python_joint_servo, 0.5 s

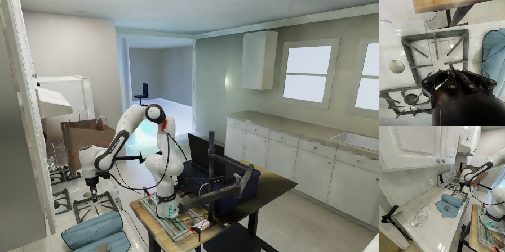R joints 27 -13 -56 -149 -15 139 -6, 379 -191 81, -1 3 -100, 16 99 3, 0. Camera 604 1079 887, -57 -77 -28, -80 60 0
arm.servo_j([0.471, -0.224, -0.975, -2.593, -0.256, 2.429, -0.111])
arm.gripper.move(0.000)

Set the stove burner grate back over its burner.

arm.servo_j([0.496, -0.137, -1.050, -2.574, -0.209, 2.498, -0.290])
